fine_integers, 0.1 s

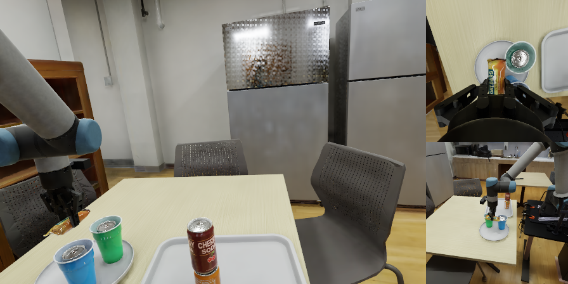R 449 267 168, 0 -1 -100, 0 -100 1, 33. Camera -19 -339 503, 92 31 -24, 29 -95 -10
44852,26747,16755,31359,-36,-66,3300

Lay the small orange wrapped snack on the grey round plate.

44673,30026,10957,31361,129,-61,28
